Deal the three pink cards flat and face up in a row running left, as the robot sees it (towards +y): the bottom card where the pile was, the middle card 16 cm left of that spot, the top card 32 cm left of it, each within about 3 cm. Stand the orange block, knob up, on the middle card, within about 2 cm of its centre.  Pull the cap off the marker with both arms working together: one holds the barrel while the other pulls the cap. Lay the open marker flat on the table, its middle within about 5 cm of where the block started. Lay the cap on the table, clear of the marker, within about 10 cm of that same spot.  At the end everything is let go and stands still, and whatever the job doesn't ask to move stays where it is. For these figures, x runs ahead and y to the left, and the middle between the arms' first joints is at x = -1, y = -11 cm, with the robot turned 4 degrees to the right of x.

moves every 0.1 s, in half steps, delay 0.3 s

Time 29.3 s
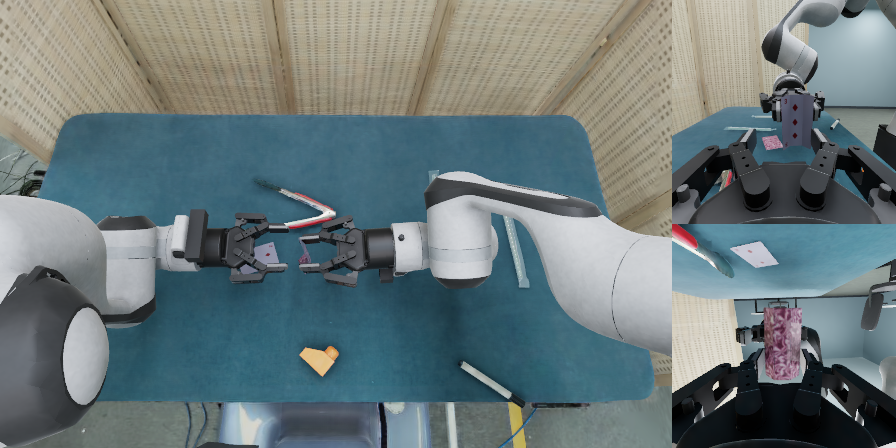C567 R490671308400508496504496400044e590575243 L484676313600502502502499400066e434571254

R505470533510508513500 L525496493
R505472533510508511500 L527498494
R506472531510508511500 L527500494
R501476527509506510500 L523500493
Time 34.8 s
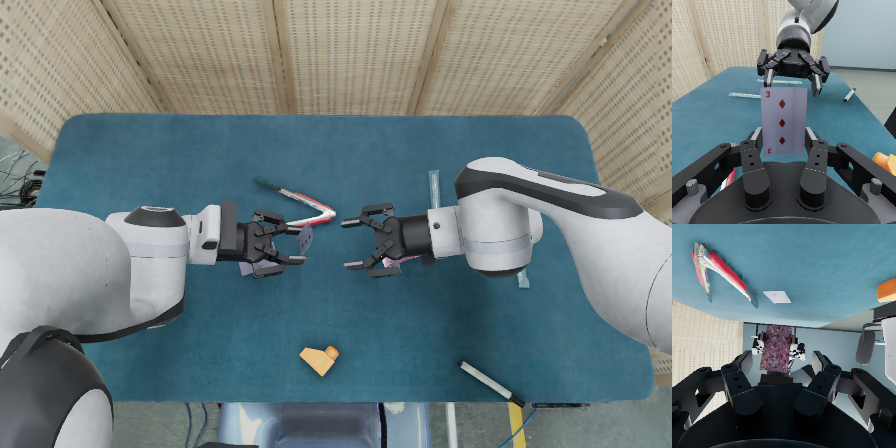C567 R510677315406533496507507401072e589569238 L490683317592538508510497401049e442562243

R552550516514490449500 L511530500486492553500
R552550516514490449500 L512530503488492553500
R551550514512490448500 L512532503488492553500
R552550512512490448500 L513532506488492553500
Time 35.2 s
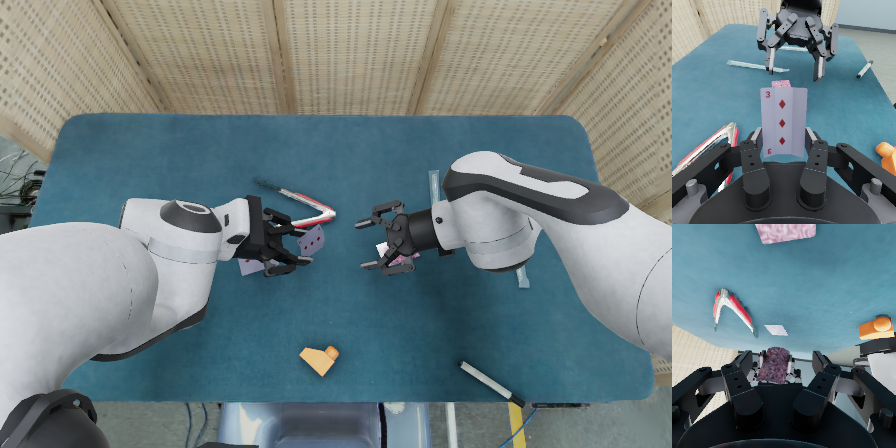C567 R517684316416554495512511401072e584566236 L491688317580559508514495401049e446558237

R552550510512490448500 L513532510488492552500
R553550508512490448500 L514532517490490552500
R553550508512492448500 L515534522490490552500
R546544505510492456500 L516538524490490552500
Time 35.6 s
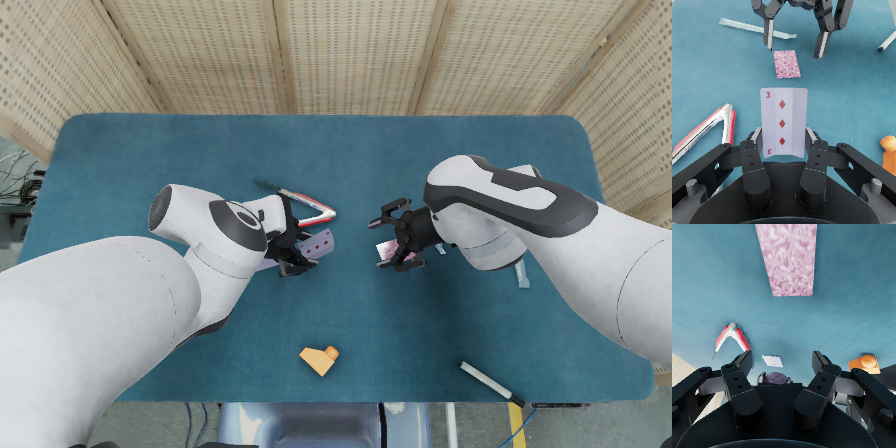C567 R527692319435575496521513403072e578564236 L493693317557582507521494402049e452557234

R538538503510494463500 L512544527489490554500
R522526501507496475500 L511550529491488555500
R512516499503496484500 L510552533493488556500
R503508497502498490500 L508558532494490548500
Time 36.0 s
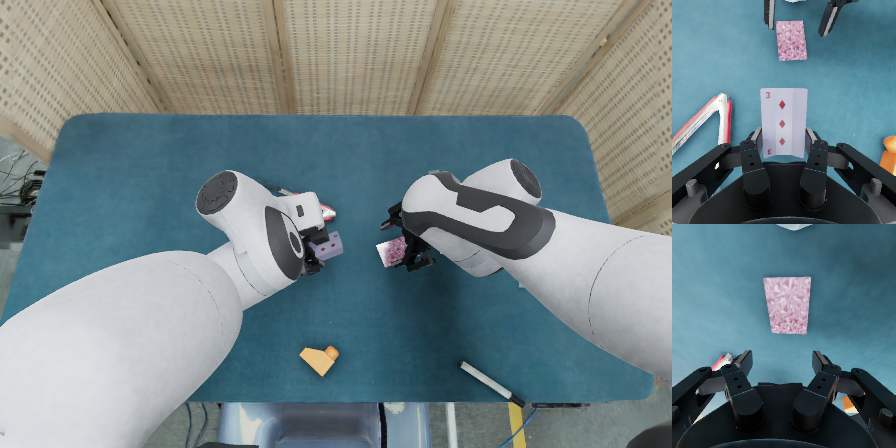C567 R535698321454589499528513405072e574564237 L496695317534594504526495404049e458558232

R501506498501498494500 L503562528495492537500
R499506497 L499560523493494530500
R500506496 L491548520493496521500
R497506497 L490540518494498515500
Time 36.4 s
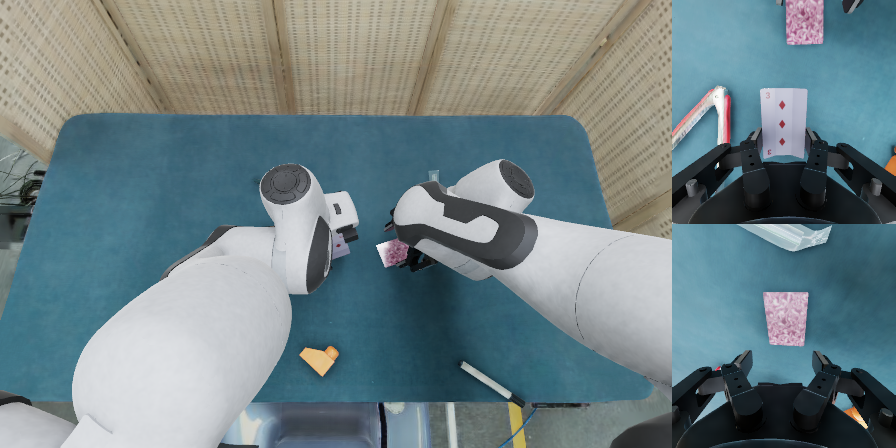C567 R538700322460592500530512405072e572564237 L499700319511599503531499405049e467562233

R497504497 L491534516495498511500
L492532514496500509500
L493532512494500508500
L494534513497500507500
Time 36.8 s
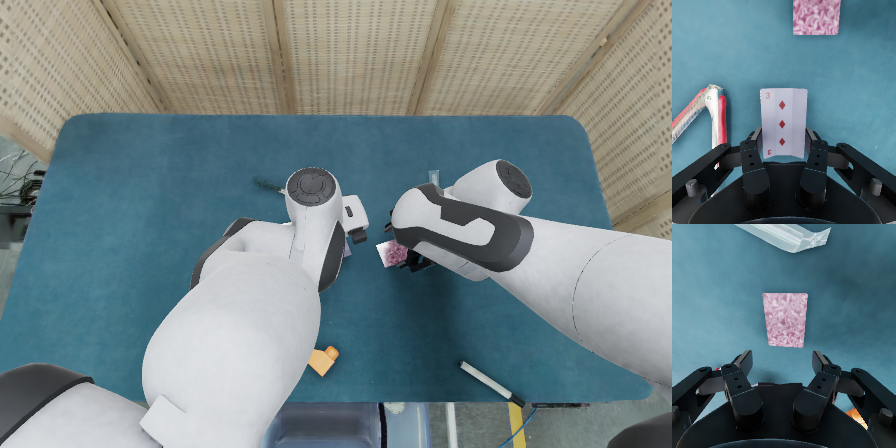C567 R538701321462592499531512406072e571563237 L499706320504600502533501406049e473566235

L495534511497500507500
L497530512498500505500
L499524513
L501520513
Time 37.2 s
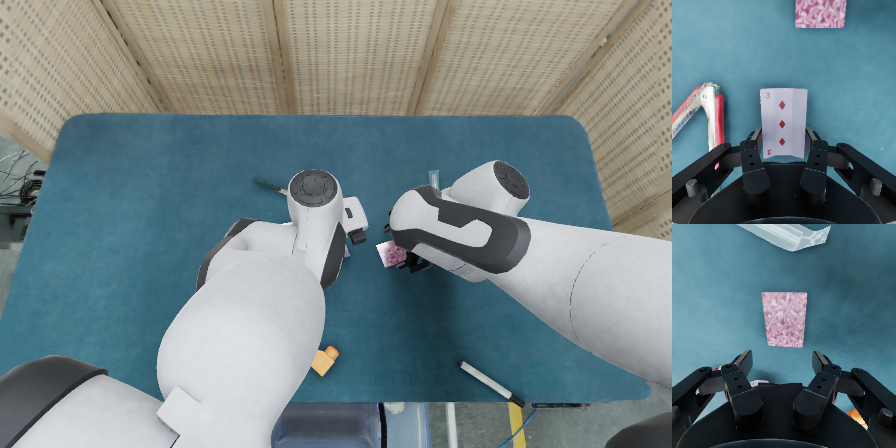C567 R537701321462593499531512406072e571563237 L498708320502600501533500406049e474567236

L501518513
L501518513
L501516512
L499512508
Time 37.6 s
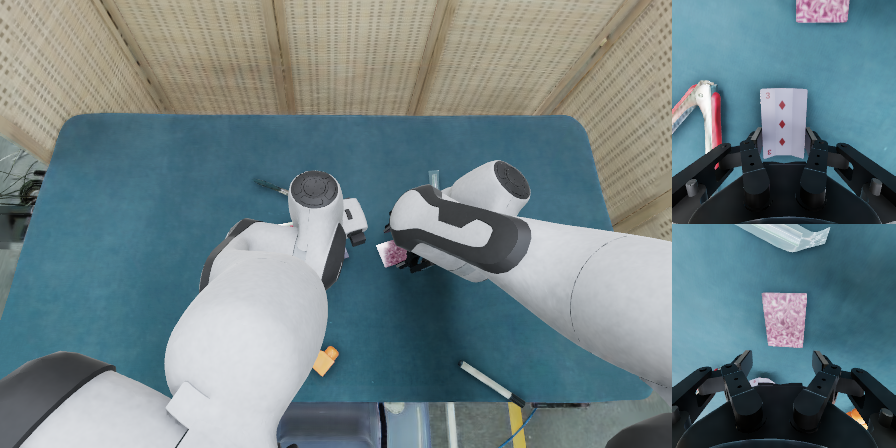C567 R538701321462593499531512406072e571563237 L498709319501600501533500406049e475568237

L498506505
hold
hold
hold
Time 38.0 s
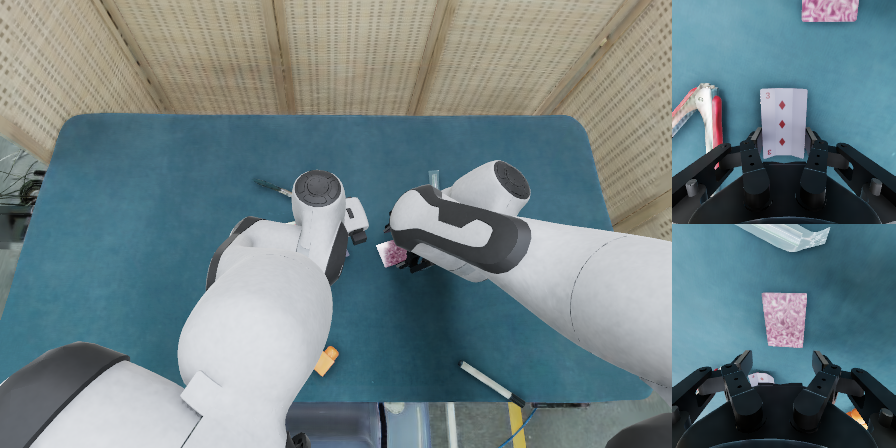C567 R538701321462593499531512406072e571563237 L498712321500600501533501406049e476570239

L500498496
L500498496
L500498496
L500498496
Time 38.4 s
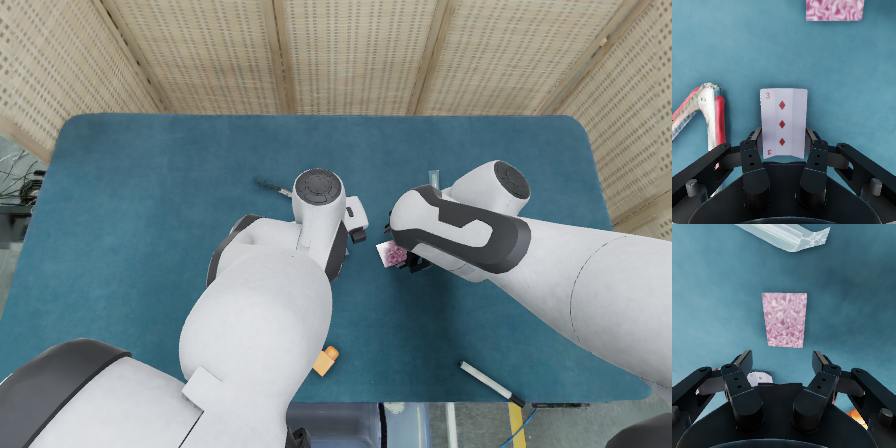C567 R538701321462593499531512406072e571563237 L498712322500600501533501406049e476570239

L500498496
L502498496
L502498496
L502498496498500499517
L501498498498500499517
R500506500501500492500 L501496498500500500514
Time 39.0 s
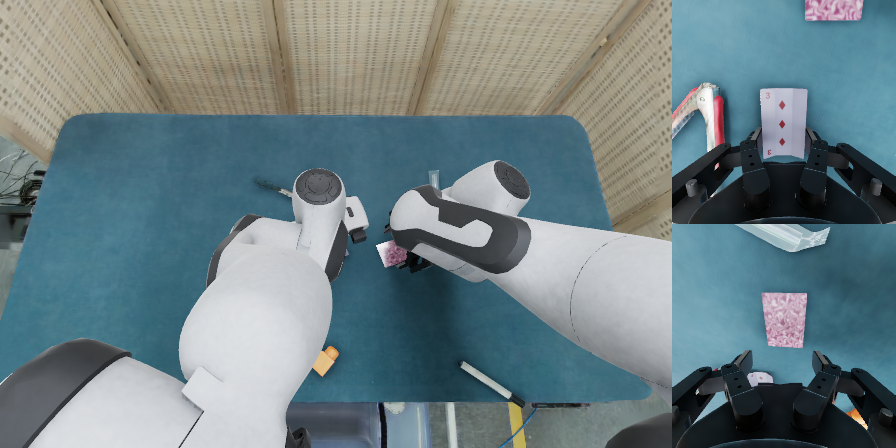C567 R538701321462593499531512406072e571563237 L498712322500600500533500406049e476570239

R501510503501500483500 L499492502500500500505
R501520503500502470500 L501482503501500487500
R498524504502502461500 L502472501500500474500
R498528505502502455500 L502462501501500463500
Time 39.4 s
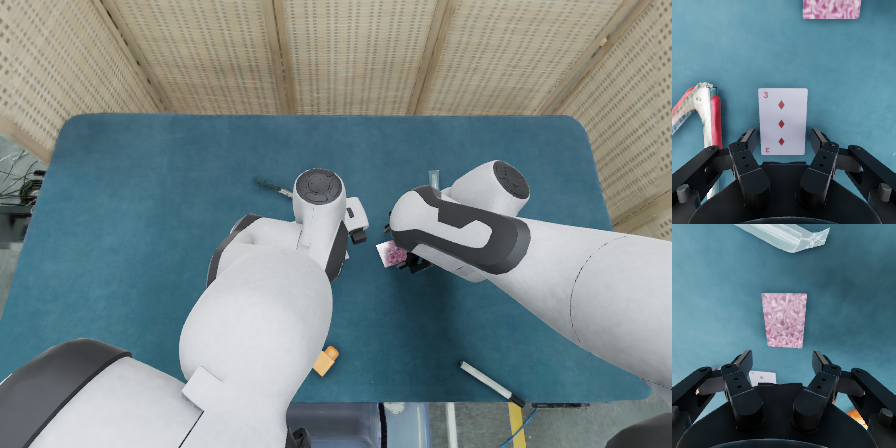C567 R538701321464593499531511406072e570563237 L498712321500600500533500406066e475570239

R498528505503502453500 L498456499501500457500
R501528507502502461500 L495456498505502459500
R503528508503504473500 L494460493505502463500
R506528511503504479500 L496466489505502469500
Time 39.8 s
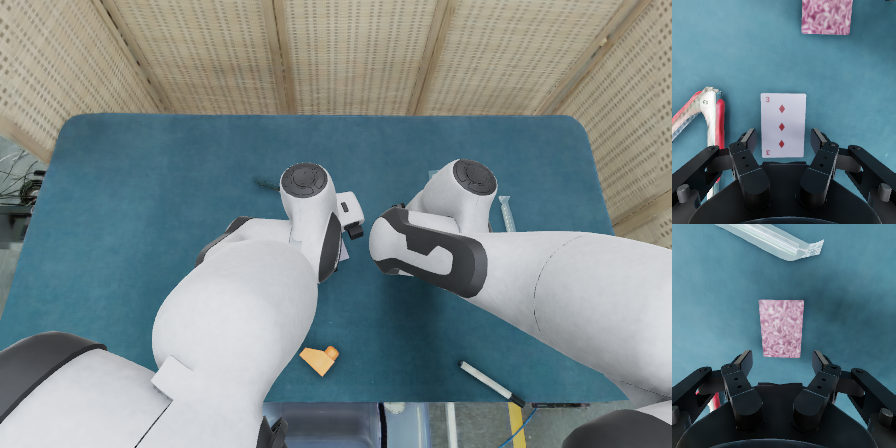C567 R538704321480598499533506406072e565564238 L499710322508600498534496406066e472569240

R509526515501502487500 L497478488505502478500
R509528515501502492500 L497482486504504480500
R506530516 L499482487503504479500
R504532517 L497480486503504477500
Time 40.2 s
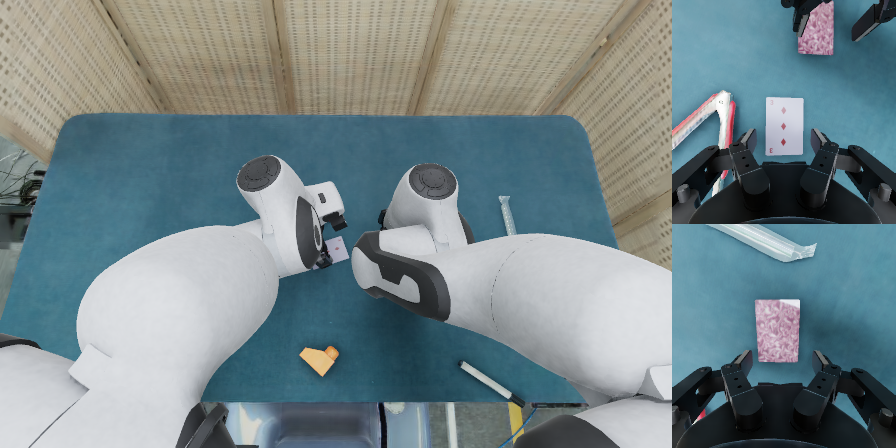C567 R537707320498600499533500406072e557564239 L499704323528596499533489406066e463565241

R501530518 L495480487503502477500
R499526517 L494484489503502484500
R498522519 L492490488502502490500
R498520519 L495494487502502495500
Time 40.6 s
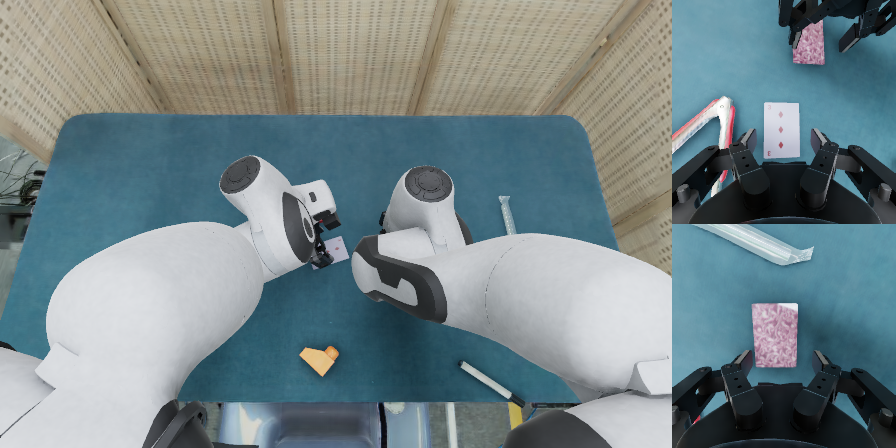C567 R538709320499600499533499406072e557565239 L500702323537593499532486406066e459564241

R498518519 L497498488
R498518519 L497498488
R499518517 L494498489
R499514513 L493498495
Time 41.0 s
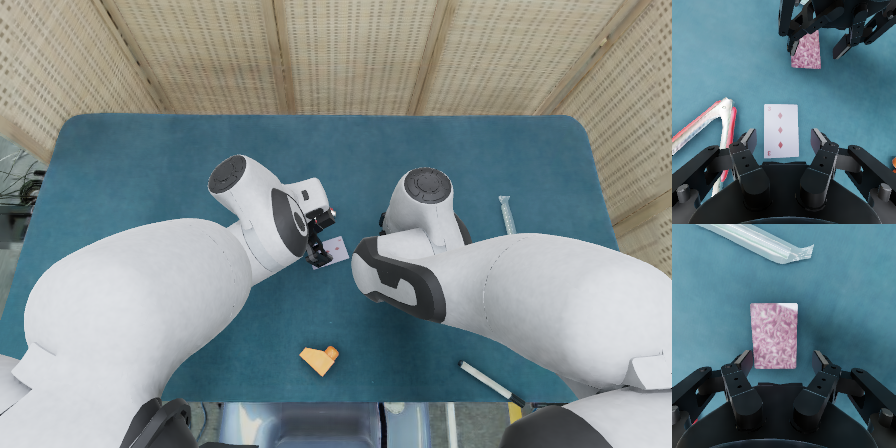C567 R538710320500600499533499406072e556565240 L500700323541591499531485406066e457563241

R499508506 L495498498
L497500503
L498502504
R501494498 L498502504
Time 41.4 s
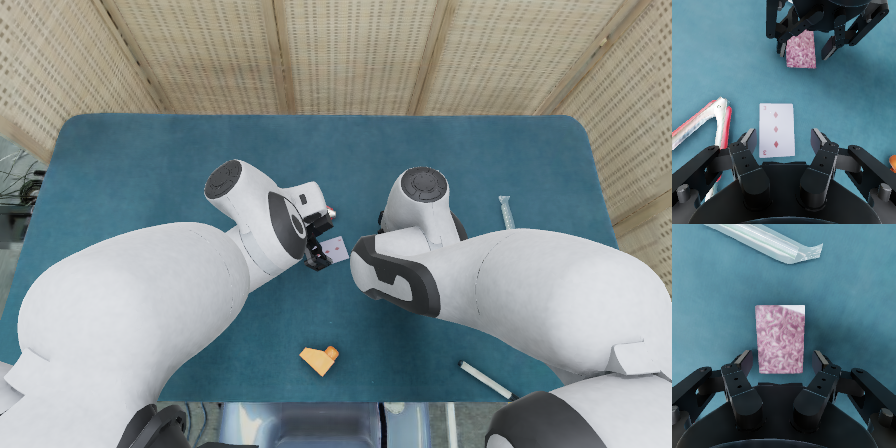C567 R538712322500600500533500405072e556567242 L500700321543590499530485406066e457562240

R501494498 L498502504
R502496496 L498502504
R502496496 L498502504
R502496496 L498502504
R502496496 L499502502
R502496496 L501502503
R502496496
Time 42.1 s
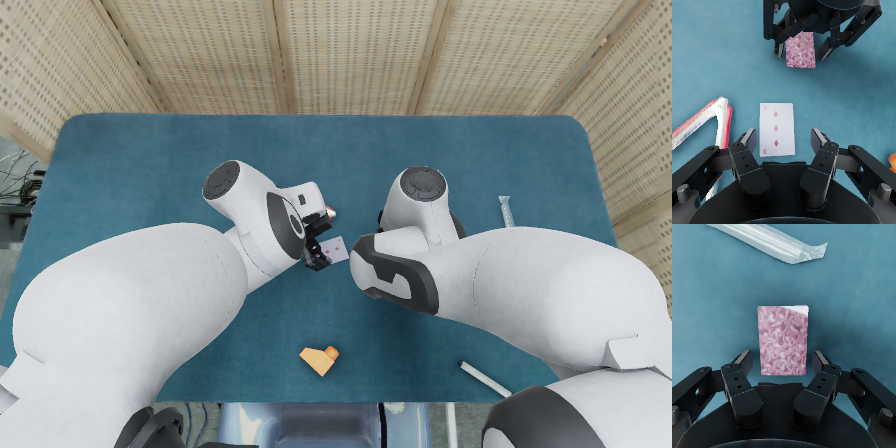C567 R538712322500600500533500405072e555568243 L499700321543590499530485406066e457562240

R502496496
R502496496500500500472
R502496496500500500472
R500496496500500500476
R501498494500500500486
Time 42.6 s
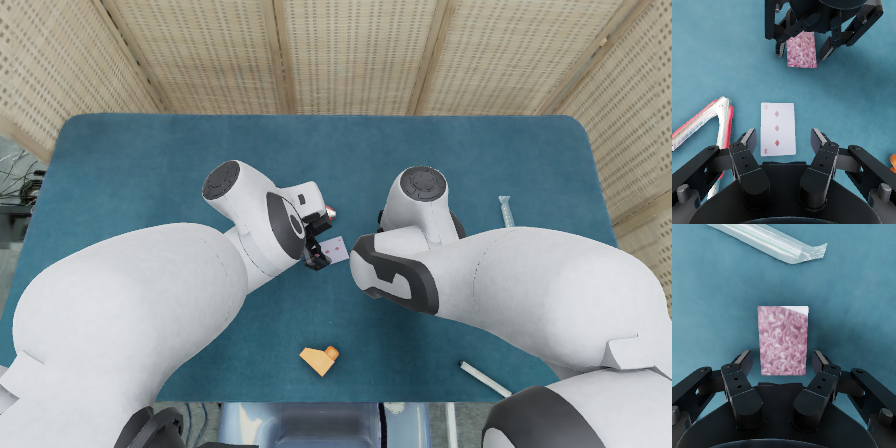C567 R538712322500600500533500405070e555568243 L499700321542591500530486406066e457562240

R501500494
R501502494
hold
hold
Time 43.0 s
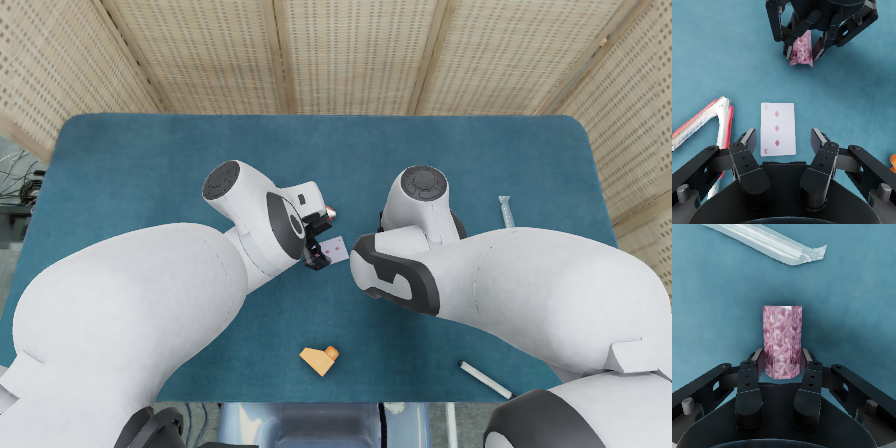C567 R538712322500600500533500405044e556567242 L499700321542591500530486406066e457562240

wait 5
R499486502 L496498500502500495500
R497470501499500502500 L492492499504502486500
R484456497498502514500 L485482495506504476500
R470444493495504526500 L478476490509506469500
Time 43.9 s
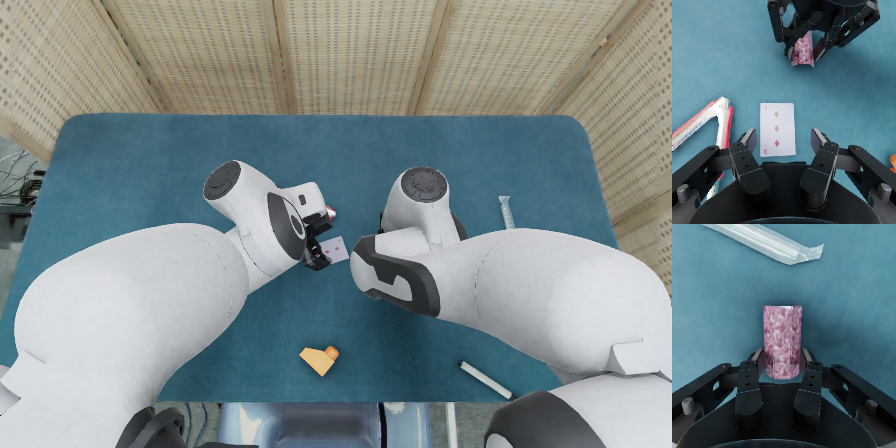C567 R538712322500600500533500405044e556567242 L499700321542591500530486406066e457562240

R457440488491504540500 L475468482508508462500
R454442486490504548500 L475460478510510458500
R449444486490504552500 L477452477510512456500
R447448488489504554500 L480446476512512457500
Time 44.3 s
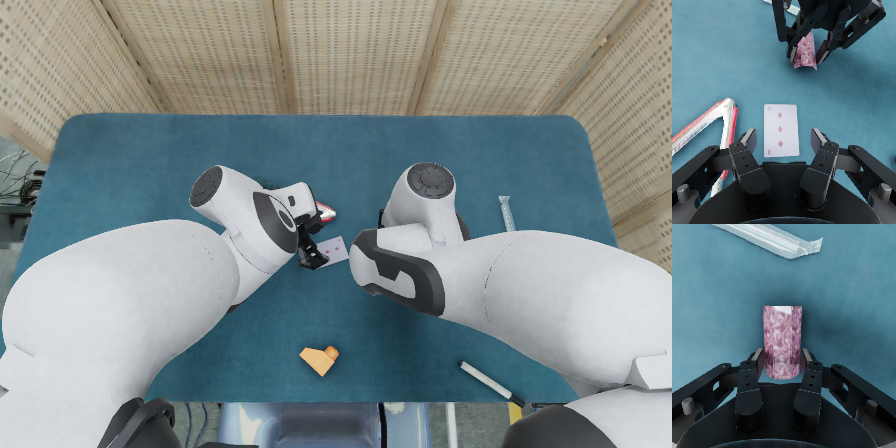C567 R535707322493600500530502405044e558565240 L498700322550586503529486405066e455562241

R442448488491502555500 L483444475513510455500
R437446490493502556500 L483444475513510455500
R435444493493504556500 L483444475515510456500
R434442497495504557500 L482444477515510456500
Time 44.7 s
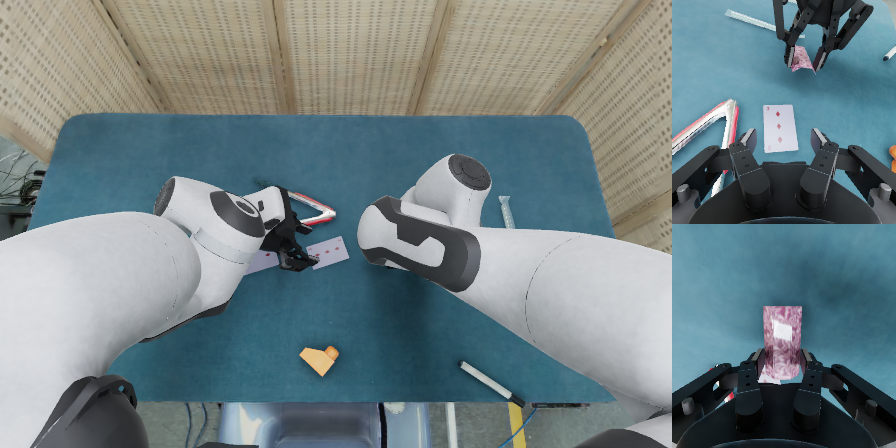C567 R528700319469595496524504403044e564562237 L493697321565576504523485404066e449561242

R433440499494504559500 L481444479515508456500
R433438503496504559500 L481444479515508456500
R434438506498504560500 L479448482515506456500
R432438510497506562500 L479450482515506456500
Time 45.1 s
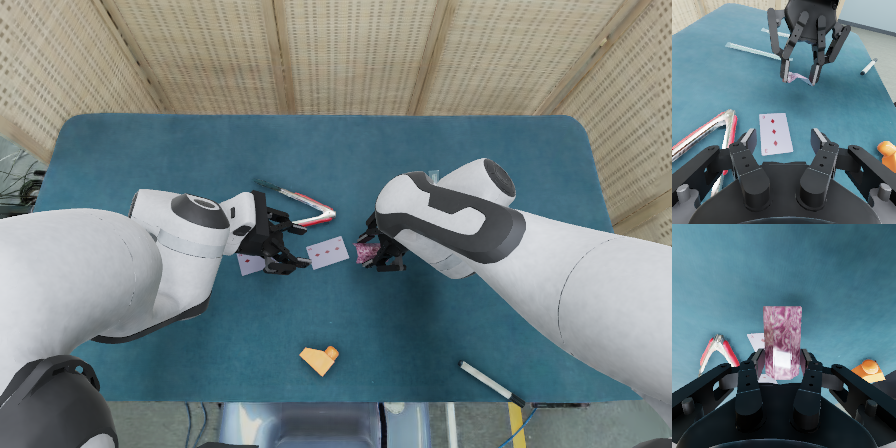C567 R520694316446584493519504402044e569562235 L490692319579561504516486402066e443561242

R432440512497506562500 L479454484515506456500
R431442513498506565500 L478458486515506456500
R432442516498508565500 L477460488515506456500
R433440519500508565500 L475460491515506456500
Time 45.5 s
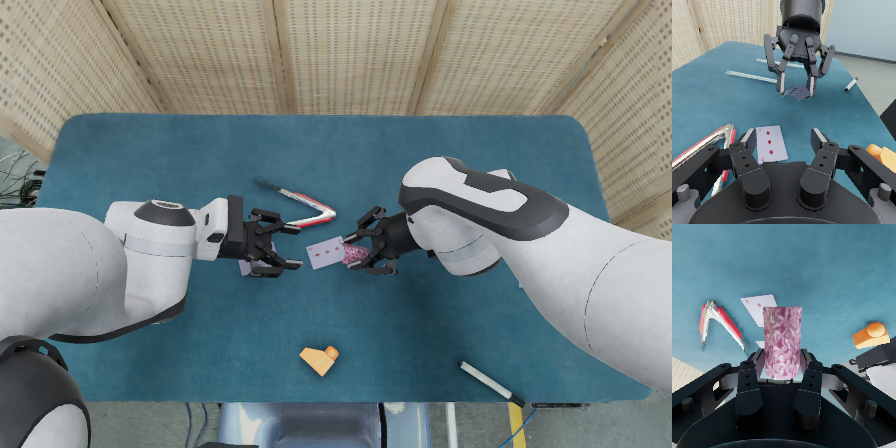C567 R512686313426567492514503401044e573562234 L487686317589545504511488401066e438561243

R434438521500510565500 L476458496516506454500
R436434522500510565500 L475458498516506454500
R436432522500512565500 L477460499515506456500
R438432523500512565500 L477462497516506459500
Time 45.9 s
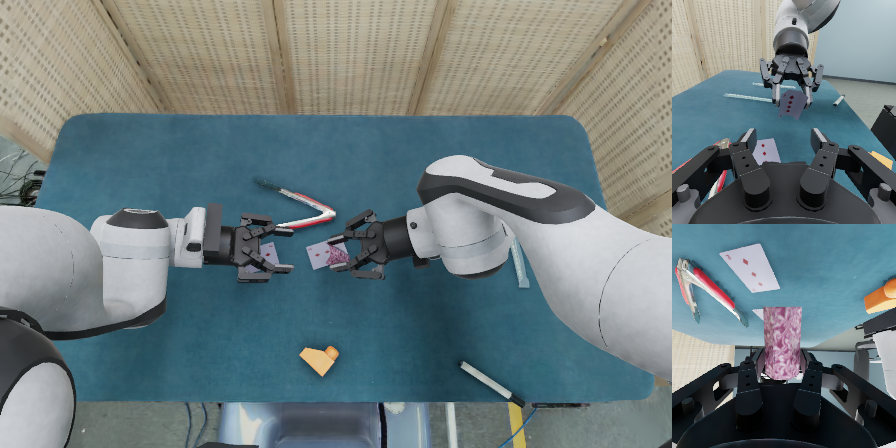C567 R503680311411545492509501400044e577564237 L484682314596527503506492401066e434564247

R458446527504510550500 L484470497514506469500
R467454529506510542500 L505476498510506478500
R477456532506510536500 L525480498509506484500
R478454534507510534500 L536478498507504488500
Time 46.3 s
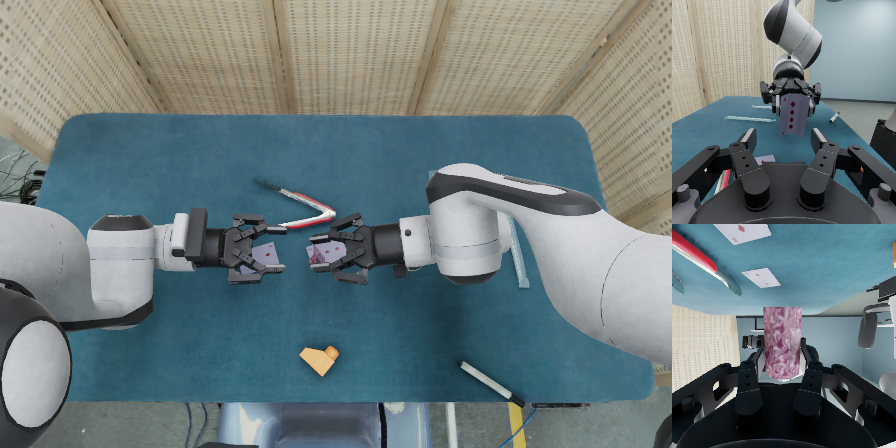C567 R494673309402521495505497400044e582568240 L481678313600509503503496400066e429568251

R483458534509508530500 L535478500507504488500
R489464535508508526500 L530480502507500490500
R495468537508508521500 L523482503506500492500
R497468538509508519500 L520484504505500493500
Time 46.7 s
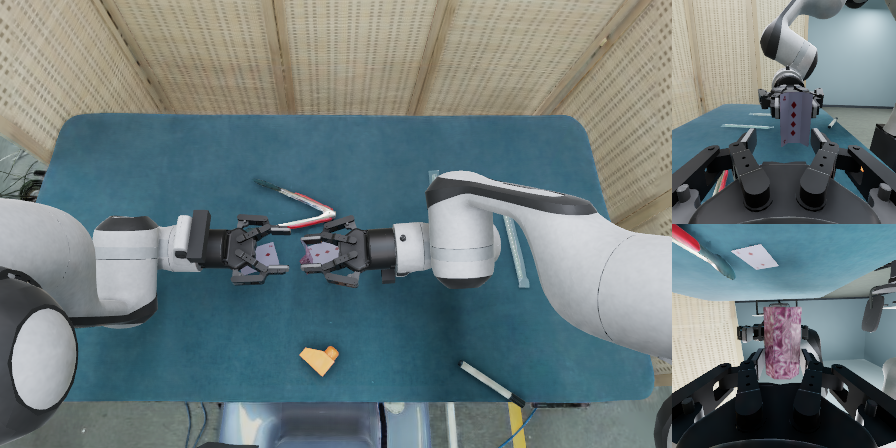C567 R491671308401510496503496400044e585571242 L484677312600504501501497400066e429570254

R498468539510508517500 L520486504507498494500
R498468539511508516500 L520488504507498494500
R499476532508506512500 L521488503506498496500
R499486522505504509500 L514490502506498496500
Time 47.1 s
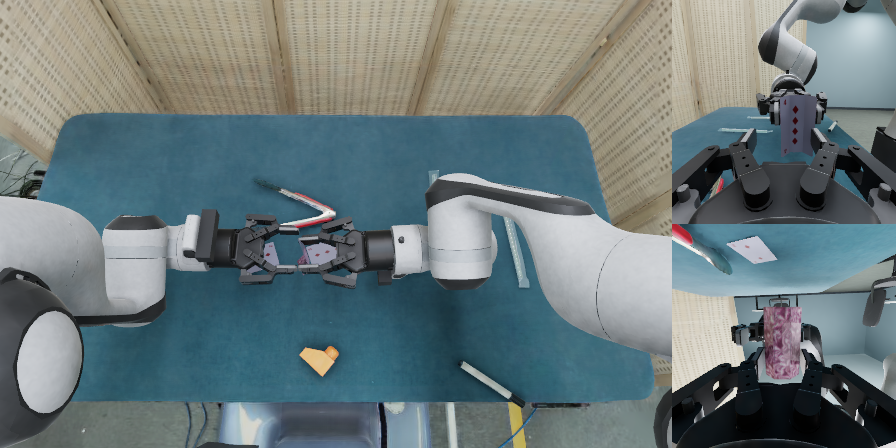C567 R490670308400506497503496400044e586573243 L488676312600502500500497400066e430571254

R498494510 L510492502506498496500
R497500501 L505494502505498498500
L503494503505498498500
R500500496 L501494503505498498500
